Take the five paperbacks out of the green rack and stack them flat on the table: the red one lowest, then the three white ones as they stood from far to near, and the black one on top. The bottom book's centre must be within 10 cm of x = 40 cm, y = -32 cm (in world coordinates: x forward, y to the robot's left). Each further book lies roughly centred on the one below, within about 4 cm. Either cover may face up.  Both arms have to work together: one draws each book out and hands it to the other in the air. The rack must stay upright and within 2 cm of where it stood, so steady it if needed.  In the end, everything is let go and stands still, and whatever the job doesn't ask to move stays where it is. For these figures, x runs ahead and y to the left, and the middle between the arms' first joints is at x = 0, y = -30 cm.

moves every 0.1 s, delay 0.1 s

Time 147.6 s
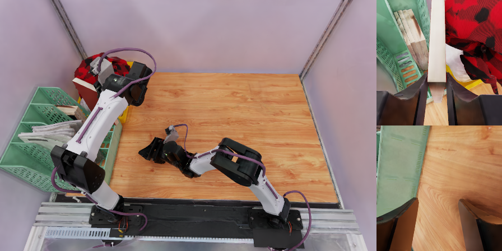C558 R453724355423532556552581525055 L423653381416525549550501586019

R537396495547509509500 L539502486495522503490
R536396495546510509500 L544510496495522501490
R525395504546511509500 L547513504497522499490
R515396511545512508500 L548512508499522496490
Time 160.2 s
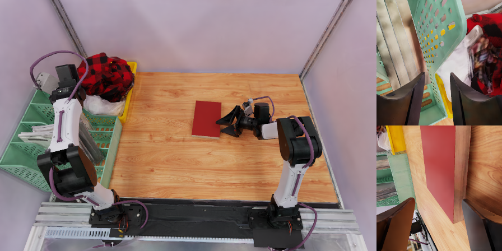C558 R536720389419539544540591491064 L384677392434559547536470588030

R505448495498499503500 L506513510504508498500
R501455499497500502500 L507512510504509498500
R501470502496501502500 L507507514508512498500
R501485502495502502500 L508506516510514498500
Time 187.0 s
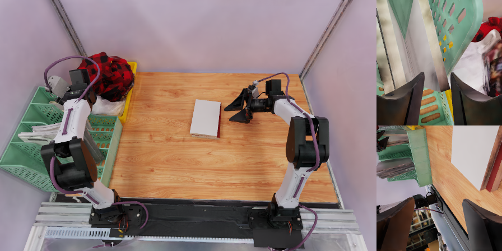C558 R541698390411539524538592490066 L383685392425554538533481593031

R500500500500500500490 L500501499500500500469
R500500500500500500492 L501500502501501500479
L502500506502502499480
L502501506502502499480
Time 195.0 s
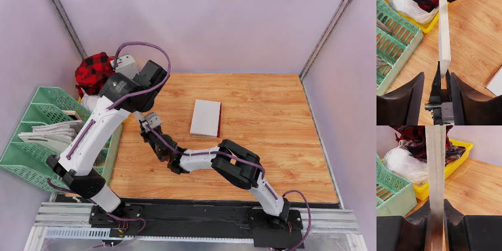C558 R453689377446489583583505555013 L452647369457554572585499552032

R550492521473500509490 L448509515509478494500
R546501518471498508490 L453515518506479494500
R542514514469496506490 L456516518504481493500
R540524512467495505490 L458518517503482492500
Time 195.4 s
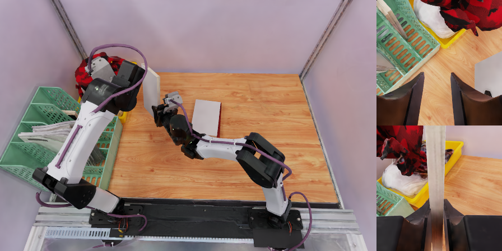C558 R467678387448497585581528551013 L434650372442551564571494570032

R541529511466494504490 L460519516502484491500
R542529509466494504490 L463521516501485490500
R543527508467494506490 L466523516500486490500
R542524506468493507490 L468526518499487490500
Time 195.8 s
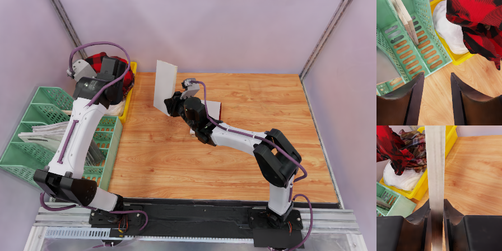C558 R479679394445514582577547544013 L418655376433553551555490583032

R540523504469493509490 L470528518499488490500
R539522503470492510490 L470528517499488490500
R538522500470492512490 L472526516500488491500
R537521497471491513490 L473525516500488491500
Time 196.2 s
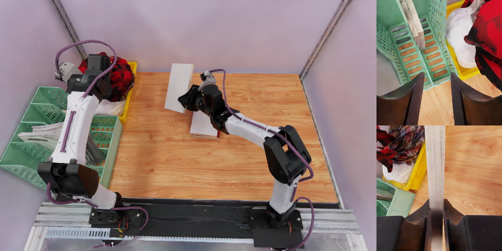C558 R493685400440529574570565531013 L406662379429558539542490590032

R536522493472491514490 L475524516501489492500
R536526489472491514490 L475522515501490492500
R536533483472490514490 L477517515503490492500
R537543478470490514490 L479515514503491492500
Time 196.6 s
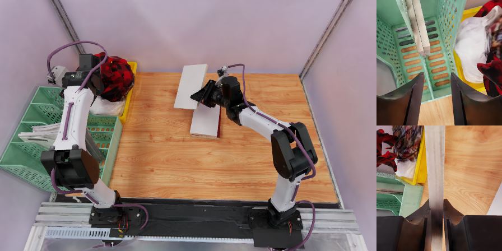C558 R506686404432533565557580520013 L397670382427562528530492595032

R537553472469490514490 L483511514504492493500
R536556470469490514490 L486507513504493494500
R527557470473490512490 L493502511505496495500
R520555472477491511490 L497498509505497496500
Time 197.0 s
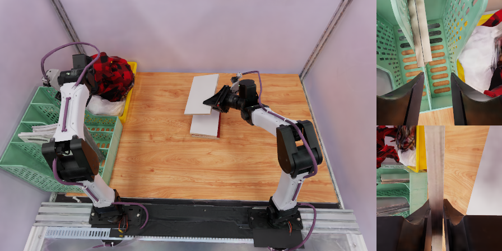C558 R519695401424536554545589503013 L390674384427565521522493597032

R509549476484492508490 L501497507505499496500
R502543479489493505490 L501496507505499497500
R499537483493495503490 L501497507505499497500
R499533486494496501490 L501497507504499497500
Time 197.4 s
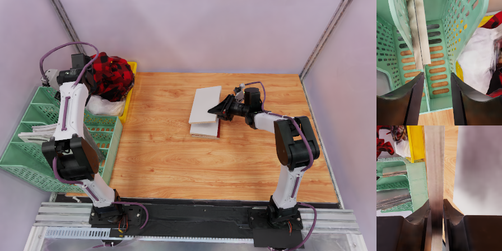C558 R523706398419537546538592494013 L390675384427566521521492597032

R499528486494497501490 L501497506504499497500
R500524487493497500490 L500498504503499498500
R500521485493497500490
R500521485492497500490 L500502500
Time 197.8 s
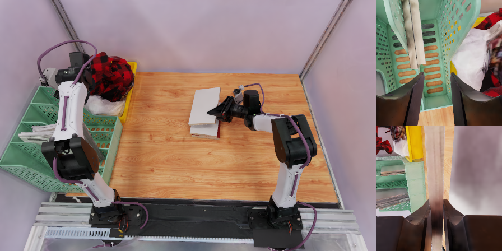C558 R522709398418535546537593496013 L390673386429566523520488597032

R501521485492498500490
R501522485492498500490
R501521486492498500490
R500515490494498500490
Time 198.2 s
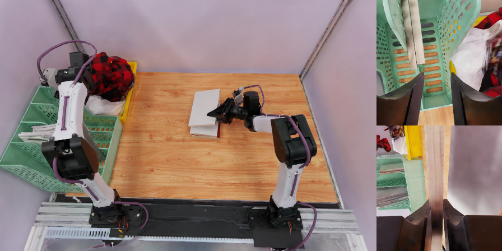C558 R522711396418536544537593494013 L390674386429567523520487597032

R500506495497499500490
R500501497
R501501498
hold
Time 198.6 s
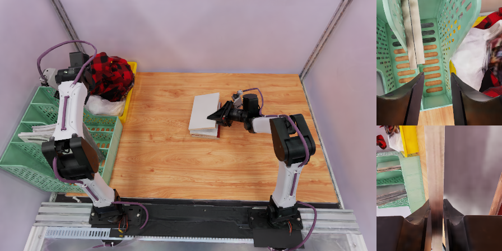C558 R522713395417537542537593492013 L390674386429567523520487597032

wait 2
R500500500498500499537 L491505501
R500500500498500499537 L482510503
R500500500499500499533 L480512503
L483515503
R504498501 L493513503498504499500
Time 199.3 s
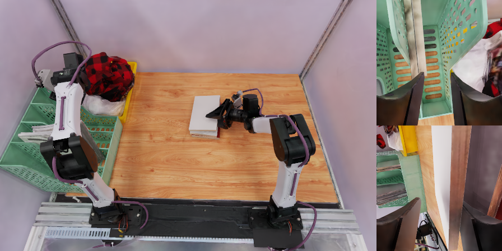C558 R522714394417538541537592491049 L385675386428566522517486598032

R508499500 L499511503498504499500
R517498498 L502511502498504499500
R527499497 L503510501498503500500
R534496494 L503511500498503500500
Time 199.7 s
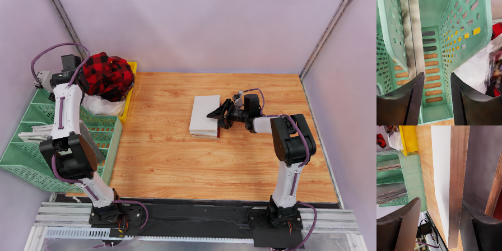C558 R524714394417537541537593490049 L383677387429566522518487597032

R536490493 L502510500
R530474492 L503506502500504500500
R523461492502498500500 L504506502501505499500
R513452492 L505506502502507499500
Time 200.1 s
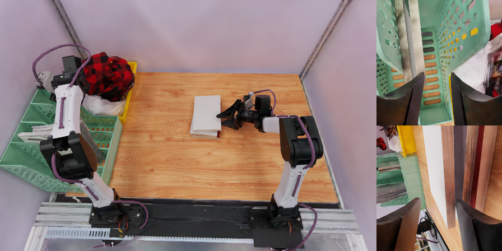C558 R535713393418538543537592488049 L383678388428565524519485597032

R505446495 L506506503503508498500
R501452499 L506506503502509498500
R501468500 L506506507504512498500
R501485498 L507506511506514498500
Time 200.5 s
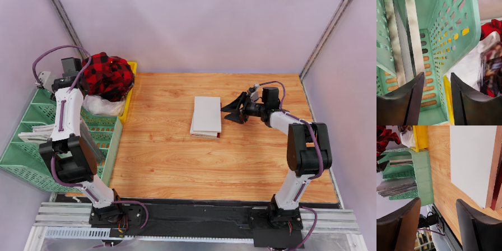C558 R537698392416536542535593492049 L383678390429563531524480595032

R502496498 L508507513509516498500
R502498500 L508507515509518498500
R502496501 L508508517510519498500
R502496502502501498500 L508509518510519498500
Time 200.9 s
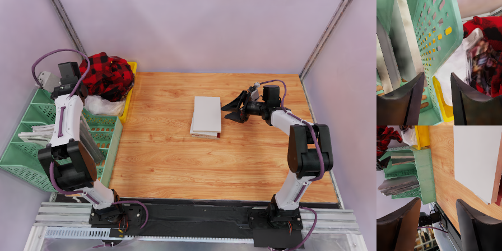C558 R537697391416537540535593489049 L384678395434559546534469589032

R502495503502501498500 L508508513507517499500
R501494503503501498500 L508506508505514499500
R501494504502501498500 L507501504501510500500
R501497503 L507496502499508500500
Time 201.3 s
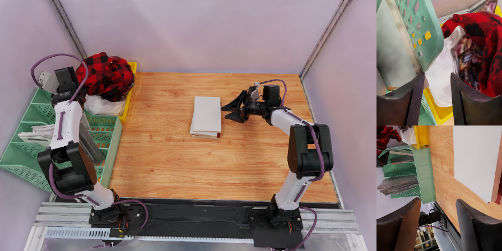C558 R537696391416537540536593490049 L384678399441555559543460581031

R501500503 L507491497498506500500
R501503501 L507485494499505500500
R501503501 L504486491496500504500
R500502500 L501488488495496509500
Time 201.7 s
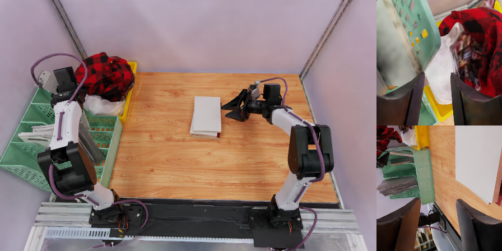C558 R537695392417538541537592491049 L385678399443556560545461580031

L499489486493492513500
L498491485491489515500
L499495488493492512500
L498498491495495509500
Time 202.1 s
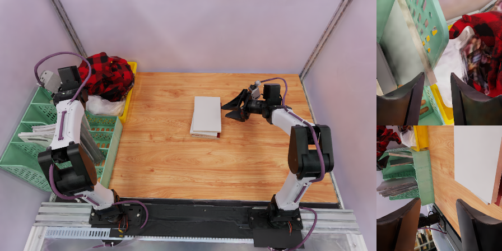C558 R537695392417538542538592490049 L384678396434555552542470585031

L496503495498497506500
L497510497498499504500
L498517499498500503500
L498520501499501503500
